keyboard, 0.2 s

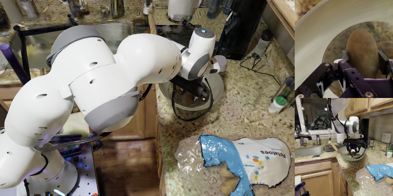R 190 795 609, 0 100 0, -79 0 61, 50. Camera 863, 0 80 60, 100 0 0

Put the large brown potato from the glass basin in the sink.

> a1 r4 w1 x40
